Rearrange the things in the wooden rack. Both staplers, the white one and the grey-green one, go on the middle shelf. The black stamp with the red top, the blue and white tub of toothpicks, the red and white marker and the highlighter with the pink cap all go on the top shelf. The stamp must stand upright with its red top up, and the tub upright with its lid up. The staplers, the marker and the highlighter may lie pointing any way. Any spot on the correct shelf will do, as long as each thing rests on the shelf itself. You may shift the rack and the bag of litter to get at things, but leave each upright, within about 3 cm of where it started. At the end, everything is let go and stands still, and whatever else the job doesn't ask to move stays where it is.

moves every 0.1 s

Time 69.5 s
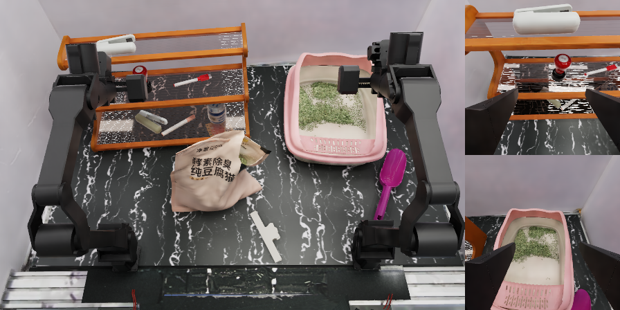C558 R578663410504562578600499496087 L421668411499565576600499502087

L500500500500512515500
L500500500499524529500
L500499500499531537500
L499499500499531537500
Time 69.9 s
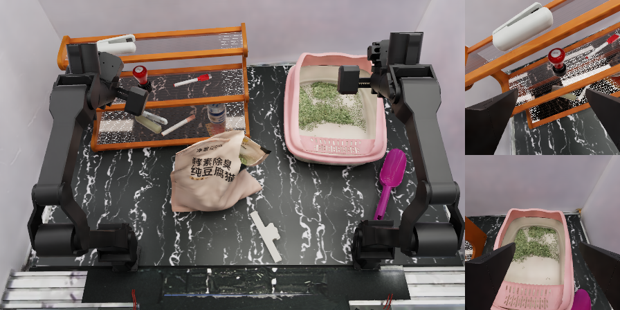C558 R578663410504563578600499496087 L422669411500566575589534470087

L500499500499531536500
L500499501500530536500
L499499501500530537500
L500500500499531537500
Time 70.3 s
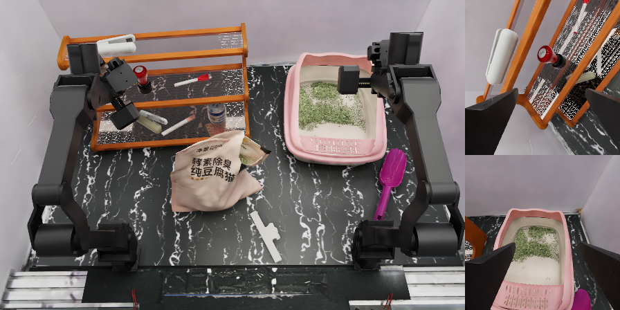C558 R578663410504563578600499496087 L421669411500567575542568440087

L500500500499530537500
L500499500499530536500
L500499500500518521500
L499499500500506507500
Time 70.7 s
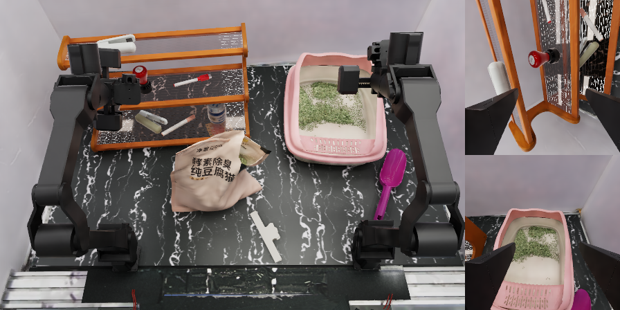C558 R578663410504563578600499496087 L421669411499567574493574433087

hold
hold
hold
hold
L500498501500501501500
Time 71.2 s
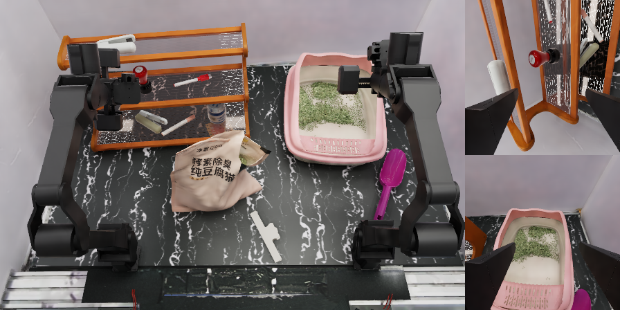C558 R578663410504563578600499496087 L421669411499567574494574433087

L499495504499501504500
L499490508498502508500
L499486512496504511500
L498483515494505514500
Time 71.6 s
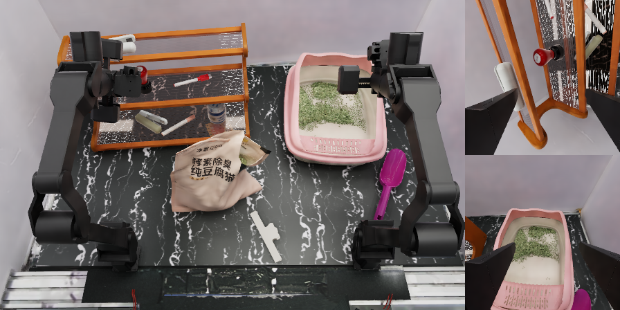C558 R578663410504563578600499496087 L420665414496569572485571431087

L499482516493506517500
L499482516493506519500
L500483517492507519500
L500484516492507519500
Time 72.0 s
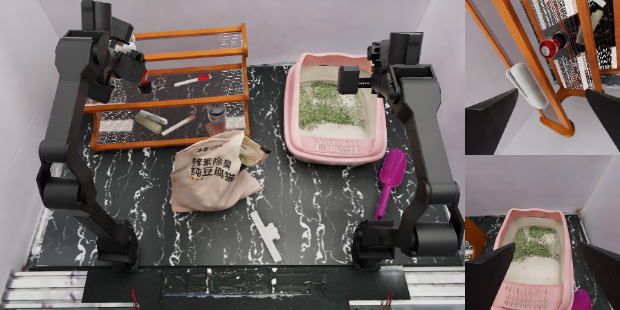C558 R578663410504563578600499496087 L420658422483574565460555427087

L501486515492508519500
L502490513492507518500
L502492511492507516500
L501494508493506514500
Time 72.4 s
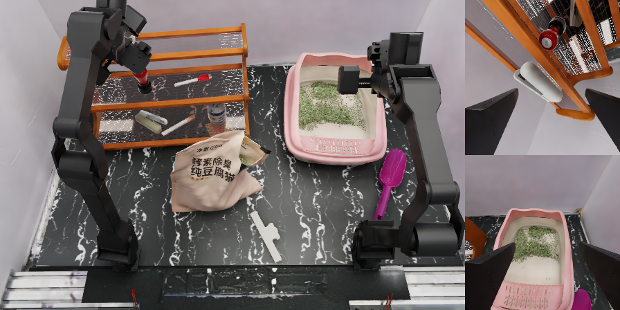C558 R578663410504563578600499496087 L420654426473576560443537427087

L501495506495504510500
L501498503497503506500
hold
hold
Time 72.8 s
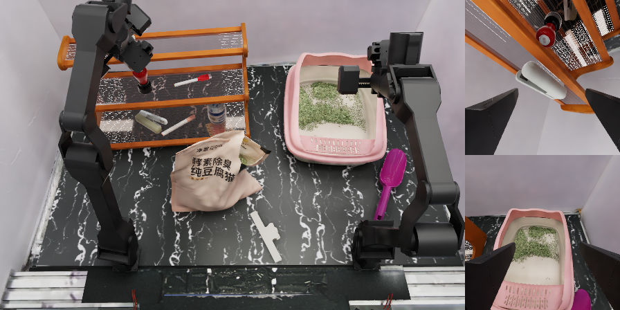C558 R578663410504563578600499496087 L421653428468576557436528428087

hold
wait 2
L498501504500499500494
L496503507500499501494
L495505509500499501488
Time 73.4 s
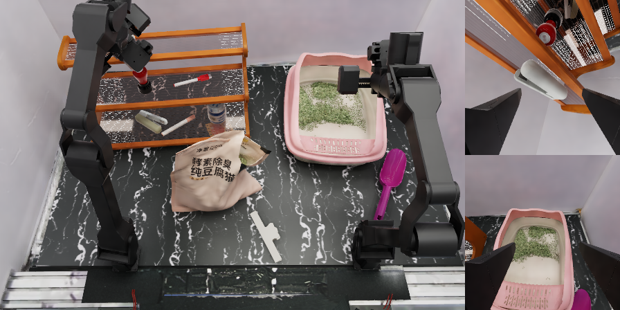C558 R578663410504563578600499496087 L420654430467575557437527428076

L495506509500499501488
L495507509499499500488
L495506508499499500494
L495506508500499501493
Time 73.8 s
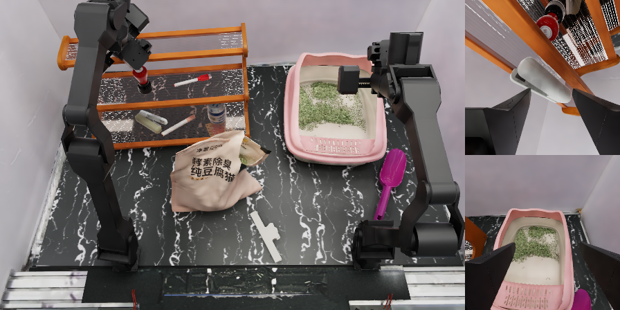C558 R578663410504563578600499496087 L417656433466576556438526426055

L495506509
L496506507
L498505503499500500500
L499505501
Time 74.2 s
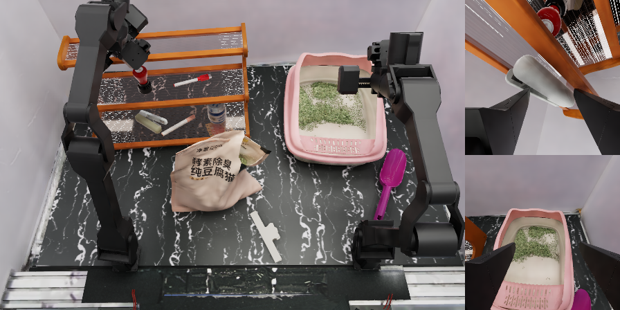C558 R578663410504563578600499496087 L416659435465575556438526426057

L500504502498500500500
L502503502501494496494
L504502502504490492494
L504502501506487489488
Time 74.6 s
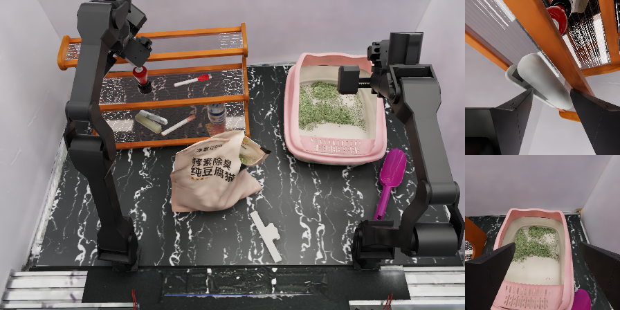C558 R578663410504563578600499496087 L416659436464576554445530422048

L505502502506487489489
L505505502506488489488
L504506503505488489491
L503505502503493494488
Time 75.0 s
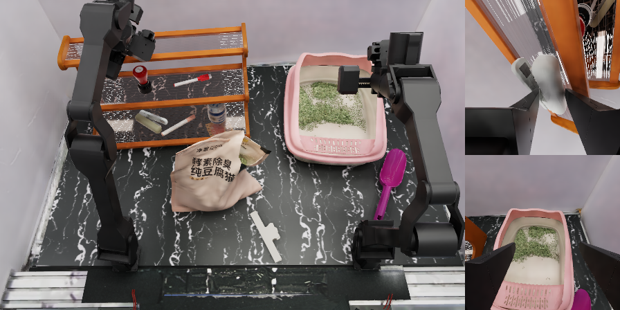C558 R578663410504563578600499496087 L418660437466576555466545417031

L502503501500497498488
L501504500499500500488
L501503500499501500488
L501504500499501500488
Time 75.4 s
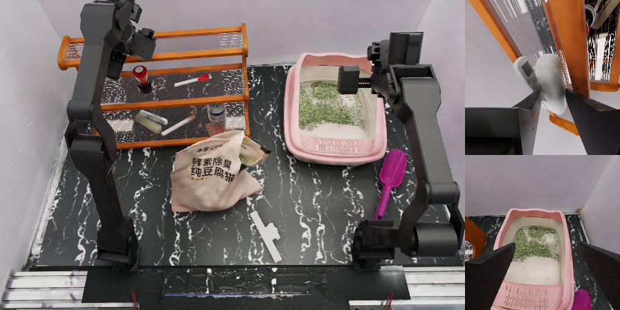C558 R578663410504563578600499496087 L418660437465575556468546417027

L501504500498500500494
L500504500498500500494
L501498499501500499494
L501493497503500499504
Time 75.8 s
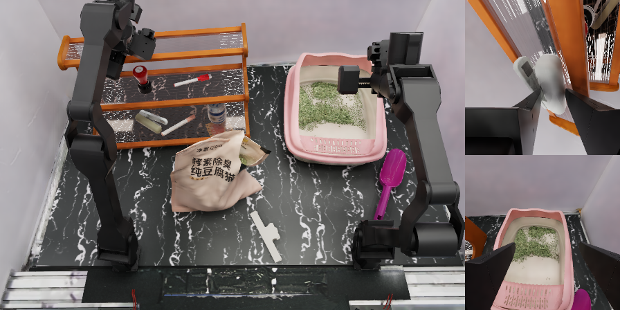C558 R578663410504563578600499496087 L418660436466576556467546417027

L501490496503500499500
L500486495504500499500
L500485493503501500500
L499487490
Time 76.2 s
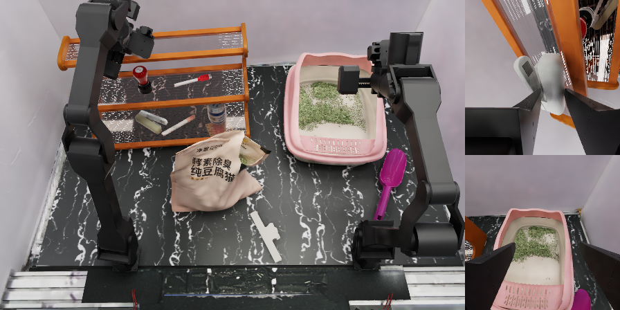C558 R578663410504563578600499496087 L418656434467574558467549419027

L500493491
L500496494500501501500
L500497495
L500497495
